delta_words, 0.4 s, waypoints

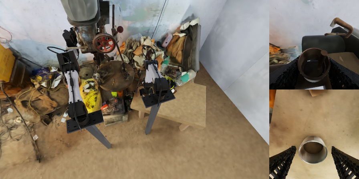R 123 1217 721, -3 99 14, 99 1 17, 92. L -451 629 988, 14 -12 98, 1 -99 -12, 62. Camera 1240, 0 84 54, 100 0 0

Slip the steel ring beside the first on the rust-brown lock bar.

R left 1 tipaway 0 close 59 L right 1 down 2 tipaway 0 open 32
